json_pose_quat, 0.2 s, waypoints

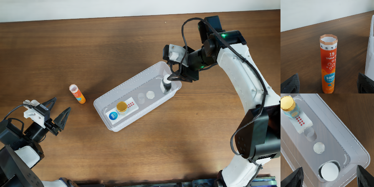R 385 -96 177, 7 63 -77, 99 -11 0, 56. L 300 291 121, 80 -59 -13, -59 -81 0, 63. Camera 36 25 893, 36 -1 -93, -5 -100 0
{"right": {"position": [0.385, -0.096, 0.177], "rotation": [0.226, -0.701, -0.628, -0.251], "gripper": 0.056}, "left": {"position": [0.300, 0.291, 0.121], "rotation": [0.205, 0.715, -0.234, 0.626], "gripper": 0.063}}

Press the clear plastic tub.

{"right": {"position": [0.385, -0.095, 0.182], "rotation": [0.227, -0.698, -0.629, -0.256]}, "left": {"position": [0.299, 0.291, 0.121], "rotation": [0.204, 0.711, -0.234, 0.631]}}
